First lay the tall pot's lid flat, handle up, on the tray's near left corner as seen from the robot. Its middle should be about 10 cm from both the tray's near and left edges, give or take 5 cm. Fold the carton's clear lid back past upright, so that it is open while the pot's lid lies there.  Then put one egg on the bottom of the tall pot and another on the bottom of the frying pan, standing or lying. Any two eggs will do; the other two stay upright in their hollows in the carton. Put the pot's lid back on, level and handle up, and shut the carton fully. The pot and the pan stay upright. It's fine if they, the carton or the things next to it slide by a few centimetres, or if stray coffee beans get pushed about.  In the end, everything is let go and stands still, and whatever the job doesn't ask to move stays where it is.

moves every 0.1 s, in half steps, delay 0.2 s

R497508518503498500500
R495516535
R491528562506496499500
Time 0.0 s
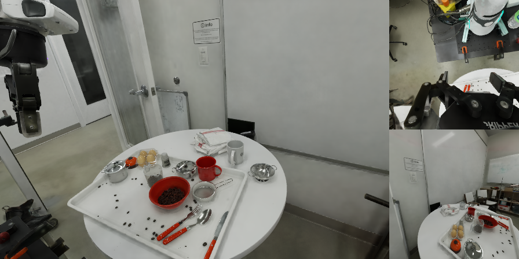C526 R425534328494594466428520566085e346451267

R485536583507496500500
R483542593507496500500
R481544597507496500500
R482544598509496501500
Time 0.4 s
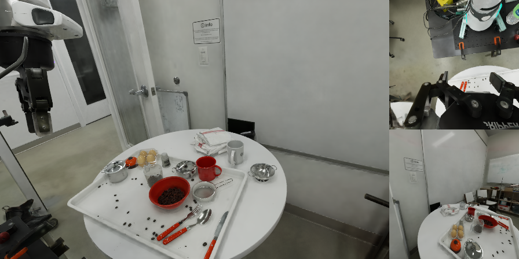C526 R424537337496595469426518565085e349450269

R482542598509496501500
R487530577506498502500
R489530578506498502500
R489528585507498500500
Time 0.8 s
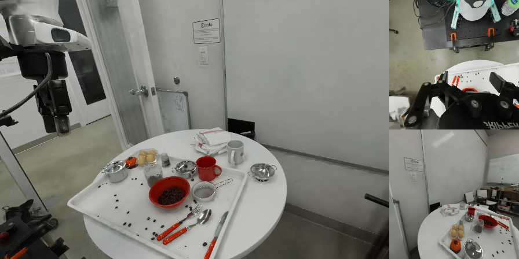C526 R421544349497596473423515563085e354447274

R487532598509498501500
R488524580507498500500
R487526584506498502500
R488528587506498502500
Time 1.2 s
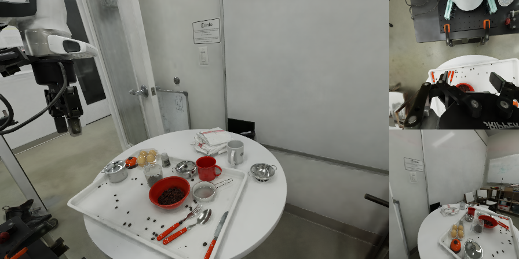C526 R419549359498597477422513561085e359445279

R487532598509498501500
R488526582506498502500
R487528584506498502500
R486530588506498502500
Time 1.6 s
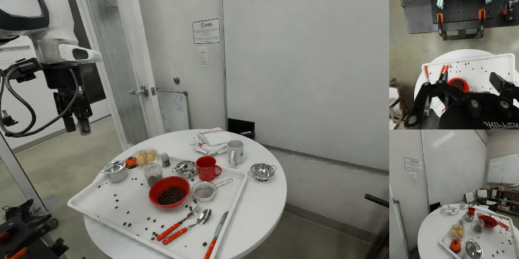C526 R418554370499598480420511559085e363444286

R486534600509498501500
R487526584506498502500
R486530586506498502500
R485530590508498503500
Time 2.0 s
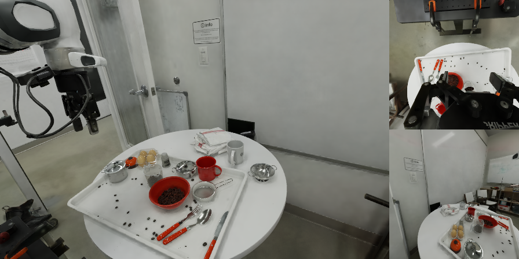C526 R416559381500599484419509557085e368443293

R483534601509498501500
R485528583506498502500
R486530586506498502500
R487532591508498503500
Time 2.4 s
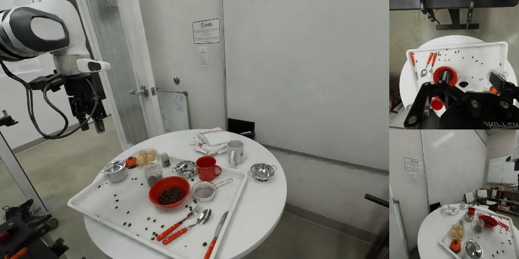C526 R414563391500599487417507555085e373443301

R486536600509498501500
R487528584506498502500
R488532587506498502500
R490532591507498500500
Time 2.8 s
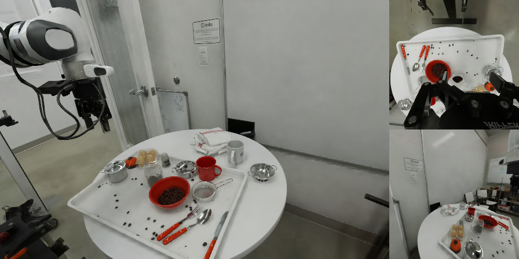C526 R412568402500600491416505554085e377444309

R488536600507496500500
R491530582506498499500
R492530580506496499500
R496526575506498499500
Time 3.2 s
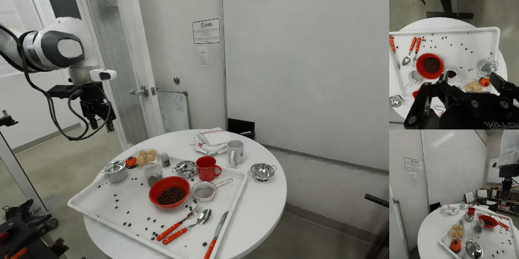C526 R410573413499600495415502552085e381447317

R498524572505498496500
R498520565505498496500
R498518558
R499514546
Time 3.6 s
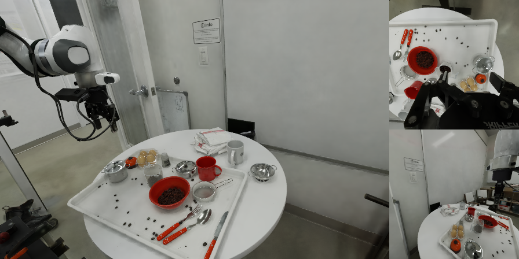C526 R409577421499600497414500550085e384449324

R501510540502498497500
R501508537
R500506534
R500506534504500498500
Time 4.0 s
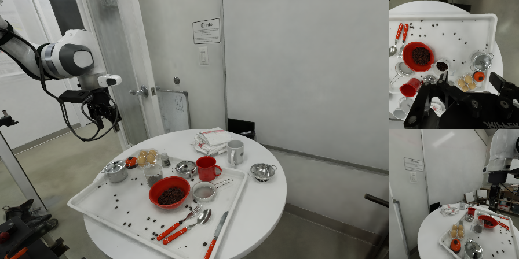C526 R408579426499600498413500549085e386451328

R500506534
R500506532
R500504524
R501502520
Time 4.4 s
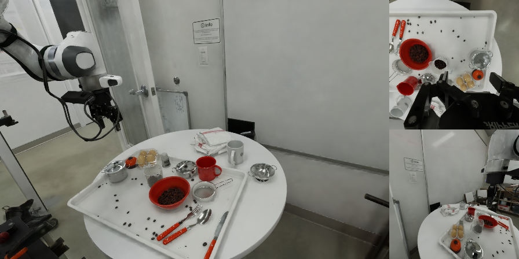C526 R408580429499600499413499549085e386452330

R503500517
R504498515
R502498514
R501498513
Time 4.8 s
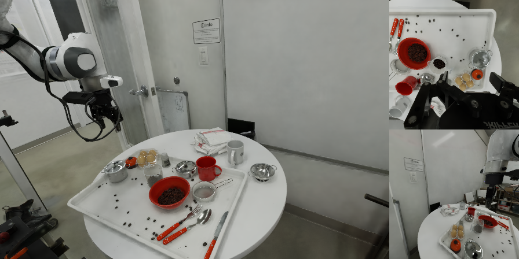C526 R408580430499600500413499549085e387453331

R500500507
R499500504
hold
hold
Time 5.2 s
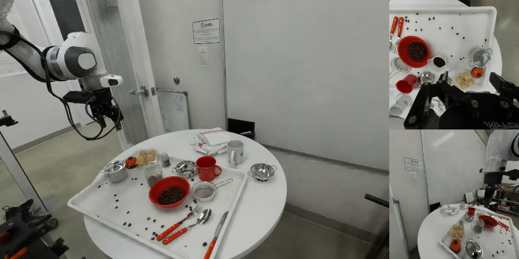C526 R408580431500600500413500549085e387453331

hold
hold
R492512504500488500460
R484526513500478500460
R471546524500462500460
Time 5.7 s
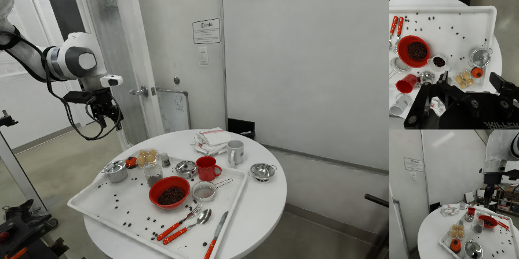C526 R408580431500600500413500549083e387454332

R462560532500452500460
R459568537499446502465
R458572542500444503474
R460570543500442503484
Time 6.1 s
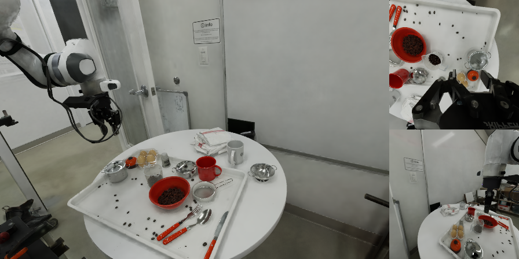C526 R402587434501600500405501532044e388457337

R462570544500442503493
R466568542502442501500
R466566542502442501500
R468570539500444500500
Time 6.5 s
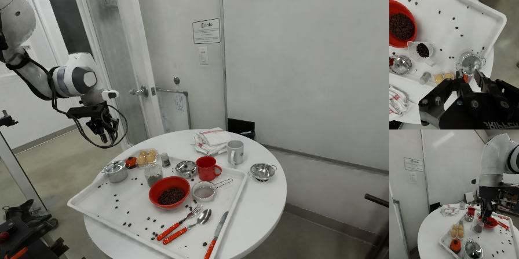C526 R396597440501600500400501505028e390463344

R469574540499446502500
R480556532500460503500
R485556528500466503500
R493552524502470501500
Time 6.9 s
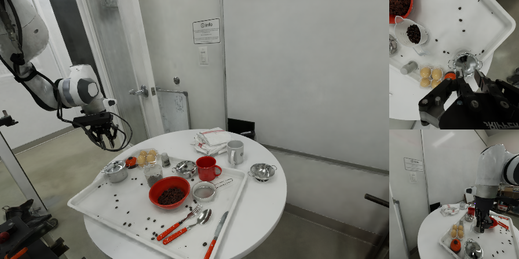C526 R391607444501600499402501480028e392470351

R492550521502472501500
R492546519502474501500
R493538517502478501500
R497524515502484501500
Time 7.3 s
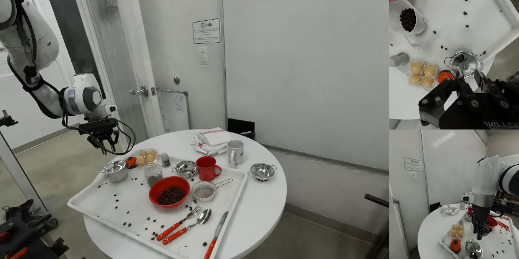C526 R389615446500600499405500469028e393475355

R499520512502486501500
R501516513500486500500
R500516510501486498500
R500518510501486498500
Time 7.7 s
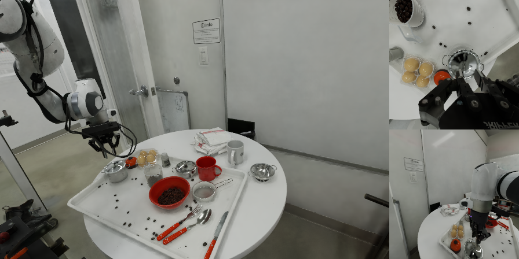C526 R388619447500600499407500463028e394479358

R499520509500486500500
R501518508502486501500
R503514507502488501500
R505508506503490500500
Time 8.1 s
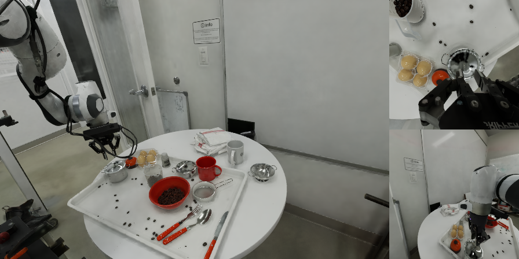C526 R387621448500600499409500459028e394480359

R505502506501494498500
R507500505
R505498503
R506500502
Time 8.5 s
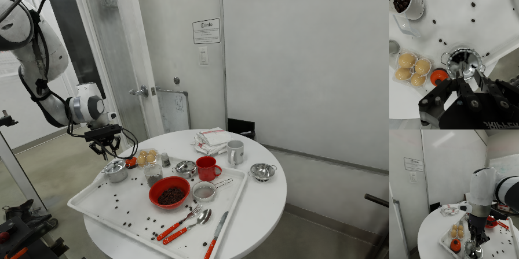C526 R387622449500600500409500458028e394482360

R506500502
R504500501
hold
hold
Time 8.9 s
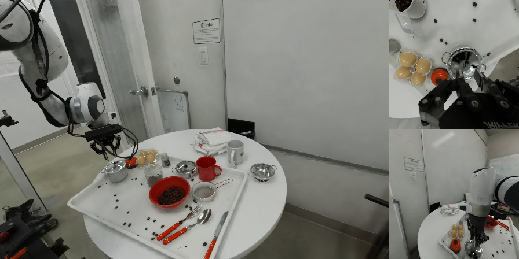C526 R388622449501600500410500456028e394482360

hold
hold
hold
R500514500
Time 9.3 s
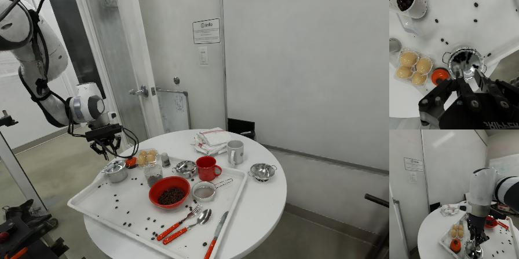C526 R388622449501600500410501456028e394482360

R500526500500500503500
R497532500
R497536500
R498532503
R498528503
R499520504
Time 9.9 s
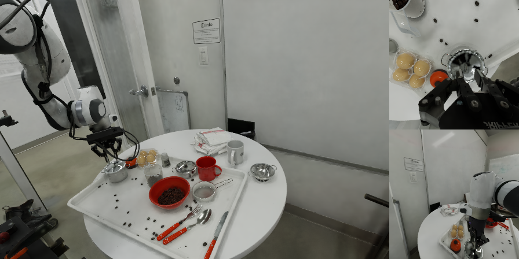C526 R388627448500600500410500456028e394484361

R499518504
R499518504
R499520504
R499518504
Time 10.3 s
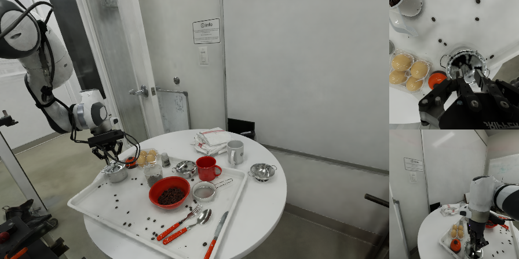C526 R388629448500600500410500456028e394486362

R499514504
R500508503
R500504503
hold
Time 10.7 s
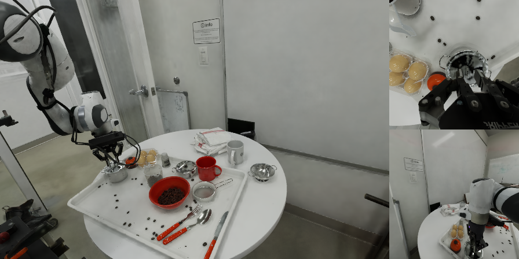C526 R388631449499600500410499456028e394487363

hold
hold
hold
hold
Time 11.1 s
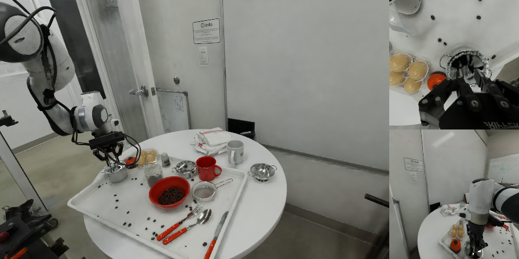C526 R388631449500600500410500455028e394488363

hold
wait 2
R500500500500500500472
R500500500500500500472
R500500500500500500475
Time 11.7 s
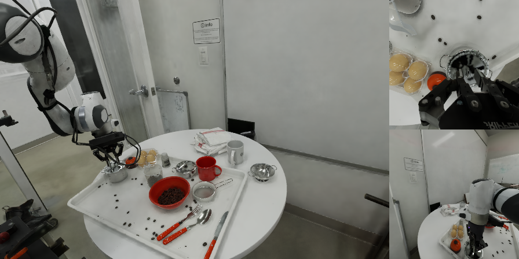C526 R388632449500600500411500455025e395488363

R500500500500500500485
R500500500500502500494
hold
hold
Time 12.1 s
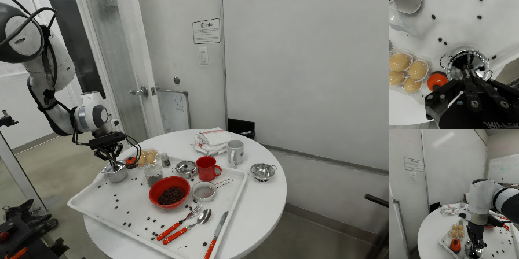C526 R388632449500600500411500455003e394488363

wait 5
R498482499
R498464499
R495454479500510500498
R490446459500522500498
R482454428497534500498
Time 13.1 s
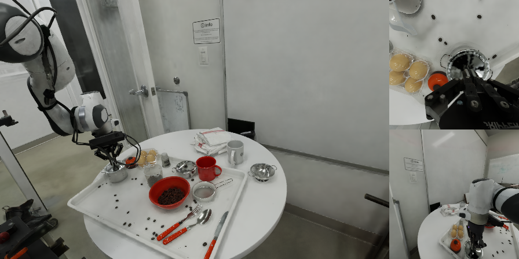C526 R388631450500600501410500457003e394487363

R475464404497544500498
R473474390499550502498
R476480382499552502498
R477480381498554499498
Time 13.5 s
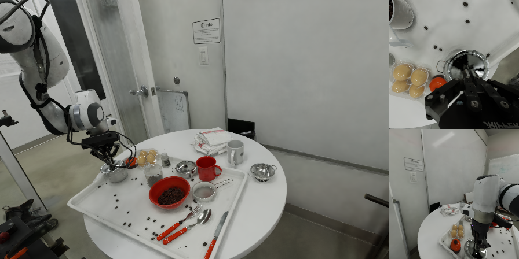C526 R385628442500600501403500474003e393482360

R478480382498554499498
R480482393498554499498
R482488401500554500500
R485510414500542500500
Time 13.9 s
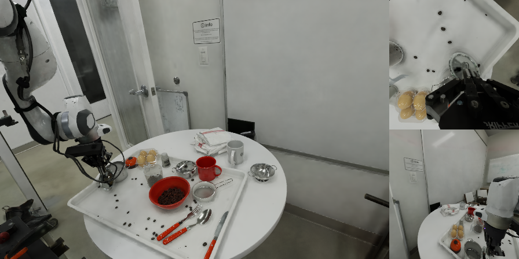C526 R382630429500600500400500500000e389476358

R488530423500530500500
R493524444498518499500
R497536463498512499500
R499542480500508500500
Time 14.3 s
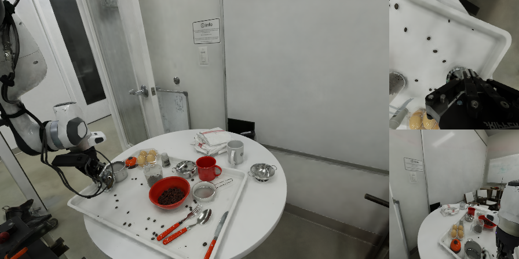C526 R379634419500600500401500517000e385475357

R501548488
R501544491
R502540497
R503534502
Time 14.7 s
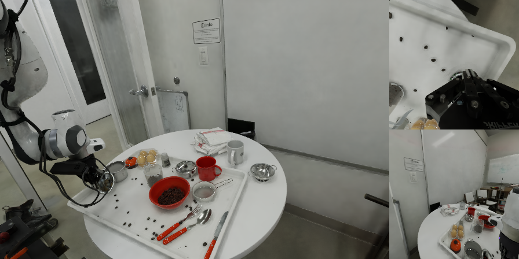C526 R379640416500600500402500519000e384478360

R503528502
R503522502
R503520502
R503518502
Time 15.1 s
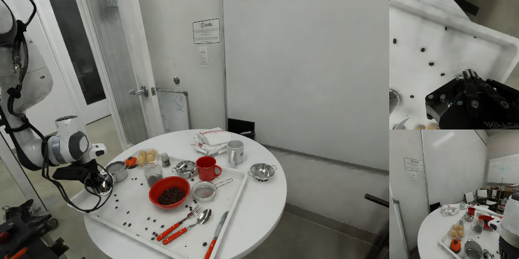C526 R379644416500600500402500519000e384482362

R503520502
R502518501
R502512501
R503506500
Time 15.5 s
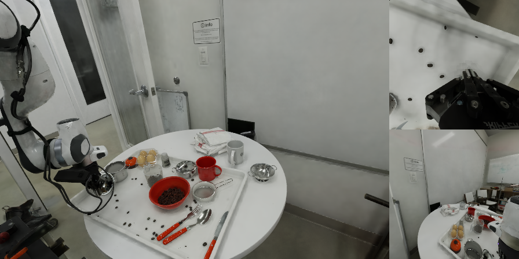C526 R379647416500600500402500519000e384484364

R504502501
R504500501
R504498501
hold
